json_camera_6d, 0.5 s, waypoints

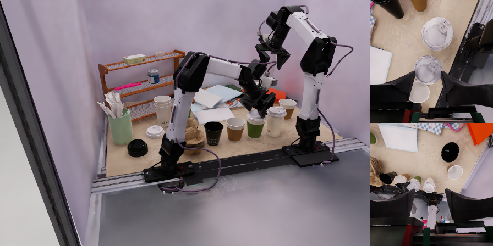R 413 -271 1226, -18 68 71, 92 -13 36, 85. L 332 -55 1173, 56 49 67, 54 41 -74, 73. Camera 675, -1 -87 -49
{"right": {"position": [0.413, -0.271, 1.226], "rotation": [-0.339, -0.718, 0.608, 0.924, -0.133, 0.359], "gripper": 0.085}, "left": {"position": [0.332, -0.055, 1.173], "rotation": [0.634, -0.773, 0.033, 0.536, 0.409, -0.739], "gripper": 0.073}}

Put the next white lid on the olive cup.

{"right": {"position": [0.413, -0.271, 1.226], "rotation": [-0.339, -0.718, 0.608, 0.924, -0.132, 0.358], "gripper": 0.085}, "left": {"position": [0.333, -0.052, 1.180], "rotation": [0.620, -0.783, 0.048, 0.562, 0.401, -0.724], "gripper": 0.071}}
